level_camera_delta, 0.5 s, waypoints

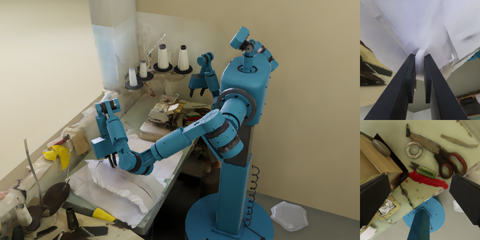R 107 1154 1983, -23 96 14, 88 15 45, 72. L -323 1130 1274, 13 98 -12, 82 -4 57, 9. Camera 1332, 0 56 83, 100 0 0

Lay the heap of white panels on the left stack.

R500500500 L457571530515500515491
